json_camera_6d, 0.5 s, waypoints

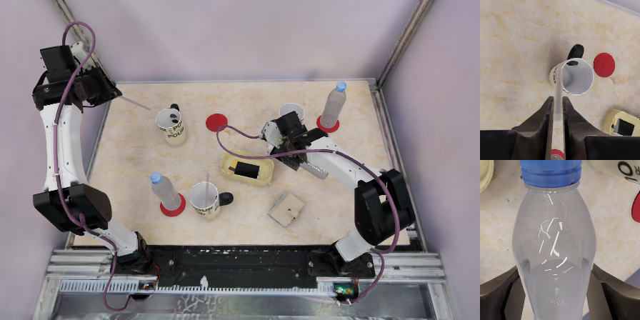R 193 -17 978, 1 1 100, 52 -85 0, 54. L -365 -199 858, 11 -39 91, 92 -30 -24, 9. Camera 966, -4 -48 -88
{"right": {"position": [0.193, -0.017, 0.978], "rotation": [-0.852, -0.523, 0.015, 0.523, -0.852, 0.000], "gripper": 0.054}, "left": {"position": [-0.365, -0.199, 0.858], "rotation": [-0.367, -0.869, -0.333, 0.924, -0.300, -0.237], "gripper": 0.009}}

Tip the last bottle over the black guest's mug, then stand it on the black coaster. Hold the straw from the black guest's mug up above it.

{"right": {"position": [0.038, -0.093, 0.970], "rotation": [-0.979, -0.150, -0.141, 0.195, -0.899, -0.393], "gripper": 0.041}, "left": {"position": [-0.389, -0.211, 0.855], "rotation": [-0.379, -0.845, -0.378, 0.923, -0.314, -0.222], "gripper": 0.000}}
